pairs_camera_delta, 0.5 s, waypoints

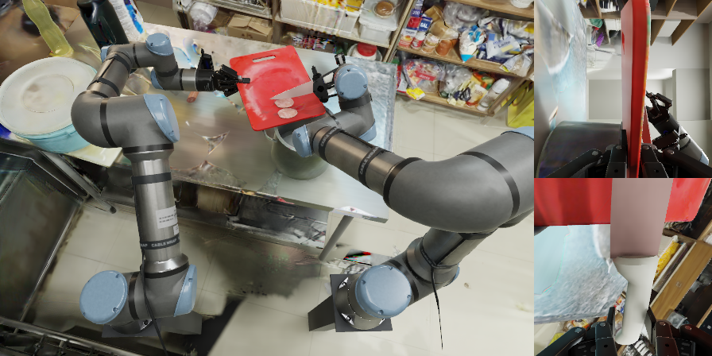R 251 -337 1055, 17 -36 92, -38 -88 -28, 36. L -70 -331 1121, 100 5 -4, -2 -47 -88, 9. Camera 1022, 1 -46 -89

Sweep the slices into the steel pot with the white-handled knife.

R: position x=-10 y=-30 z=+26 rotation rx=-0.4 ry=+0.1 rz=-1.3 grip=-36 | L: position x=+0 y=+0 z=+0 rotation rx=+0.0 ry=-0.2 rz=-0.5 grip=-9
